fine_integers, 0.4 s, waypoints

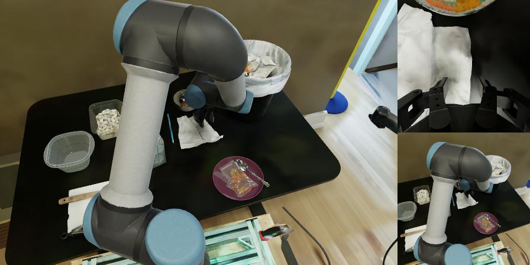R 570 -216 31, 0 0 -100, 37 -93 0, 45. Camera -201 0 866, 64 -15 -75, -23 -97 0
56972,-21607,3055,30826,5878,-71,4488

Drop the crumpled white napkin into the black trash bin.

57028,-21666,2798,30814,5865,-26,493
